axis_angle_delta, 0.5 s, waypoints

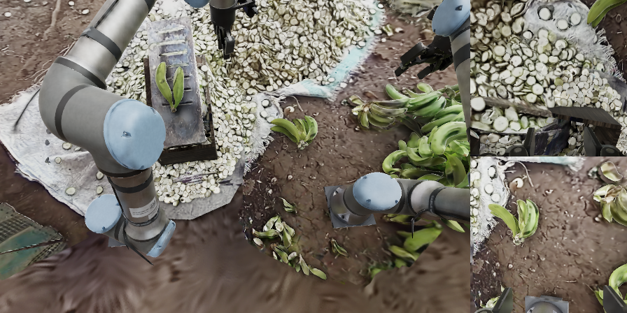R 315 -535 437, -1 26 -97, 0 -97 -26, 87. L 497 20 408, -7 3 -100, -96 -28 5, 51. Camera -164 28 1032, 39 -2 -92, -8 -100 -1

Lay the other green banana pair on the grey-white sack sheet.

right position: 0.0 0.0 0.0; gripper: 8.8
left position: -2.6 -15.6 -16.0; rotation: -0.12 -0.22 -0.97 33.4; gripper: 5.1
